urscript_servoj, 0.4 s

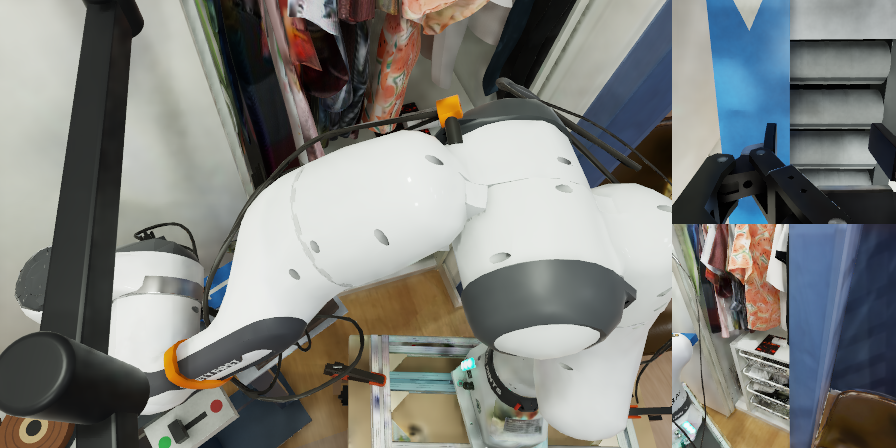R joints 77 19 13 -110 -9 128 -31, 615 -15 200, 0 -2 -100, -60 80 -2, 68. Camera 322 146 968, 1 -45 -89, -100 -2 0
servoj([1.3465, 0.3292, 0.2230, -1.9254, -0.1626, 2.2336, -0.5480])
rq_move(60)

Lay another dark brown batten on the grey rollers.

servoj([1.2756, 0.0836, 0.2264, -2.2371, -0.0723, 2.3202, -0.6671])
